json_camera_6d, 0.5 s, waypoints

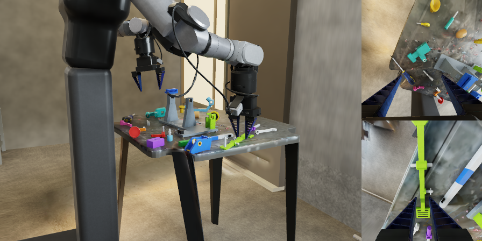R 217 56 1170, 0 98 21, -85 -12 52, 31. L -140 -148 1513, 15 97 18, 86 -4 -51, 103. Camera 325, 0 -98 -22
{"right": {"position": [0.217, 0.056, 1.170], "rotation": [-0.528, 0.181, -0.830, -0.849, -0.115, 0.515], "gripper": 0.031}, "left": {"position": [-0.140, -0.148, 1.513], "rotation": [0.489, -0.226, 0.842, 0.859, -0.040, -0.510], "gripper": 0.103}}

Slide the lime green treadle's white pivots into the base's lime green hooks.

{"right": {"position": [0.217, 0.057, 1.169], "rotation": [-0.526, 0.180, -0.831, -0.851, -0.114, 0.513], "gripper": 0.000}, "left": {"position": [-0.139, -0.148, 1.514], "rotation": [0.491, -0.226, 0.842, 0.859, -0.039, -0.511], "gripper": 0.103}}
